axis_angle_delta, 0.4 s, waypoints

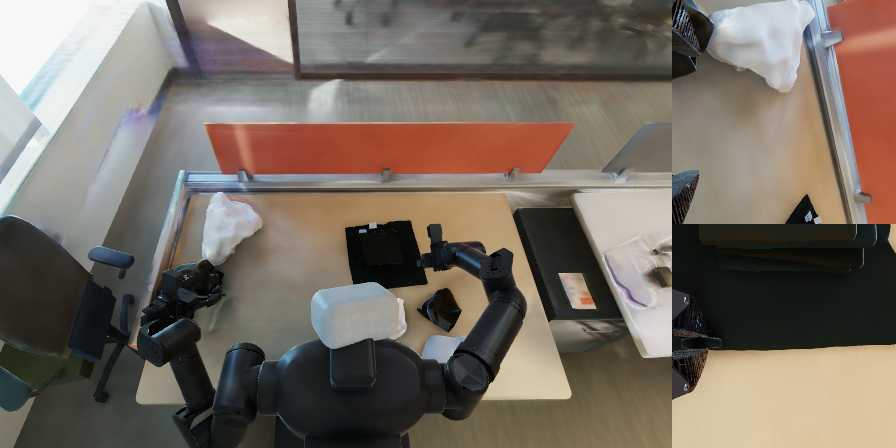R 561 -341 18, 37 6 -93, 10 -99 -3, 9. L 383 440 258, 76 -32 -57, -40 -92 -1, 92. Camera -134 37 1366, 55 -1 -83, -1 -100 1

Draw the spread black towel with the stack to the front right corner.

right position: 0.4 -2.7 0.2; rotation: 0.09 -0.06 -0.99 3.3; gripper: 0.0
